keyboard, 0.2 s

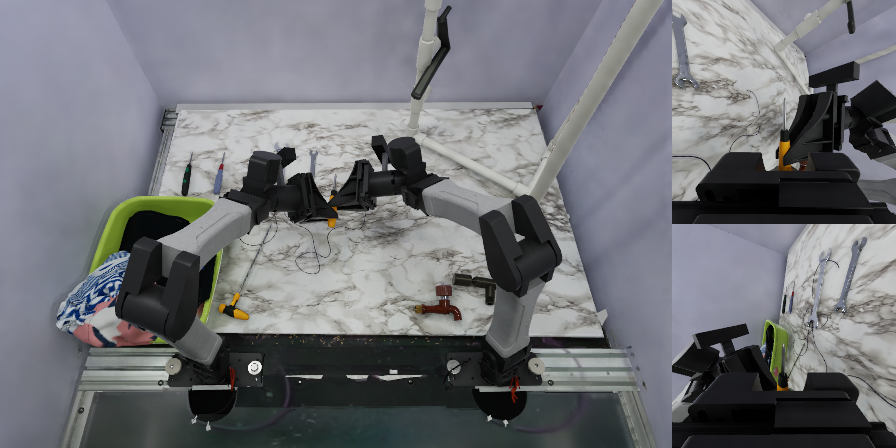R -3 804 496, -93 33 12, 35 93 14, 15. L -10 810 470, 81 50 32, 57 -80 -19, 15. Camera 948, 0 87 49, 100 0 0

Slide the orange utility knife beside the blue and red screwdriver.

R> a1 z31 L> s2 e1 x15
